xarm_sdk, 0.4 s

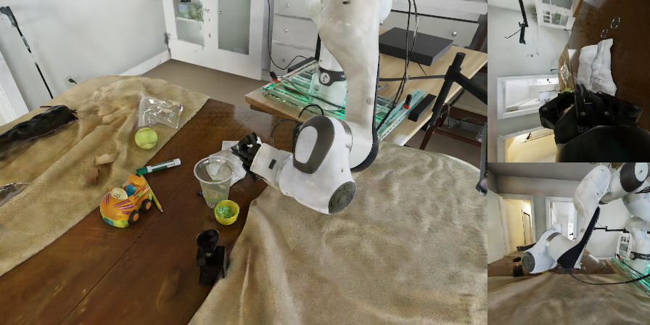R 519 27 84, -18 -94 -28, 4 28 -96, 8. Camera 1005 491 605, -57 -51 -64, -68 74 1
arm.set_servo_cartesian([519.3, 27.4, 83.9, -106.5, -0.8, 169.4])
arm.set_gripper_position(81)

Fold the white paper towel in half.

arm.set_servo_cartesian([519.1, 29.4, 80.7, -106.4, -0.3, 168.5])
arm.set_gripper_position(0)
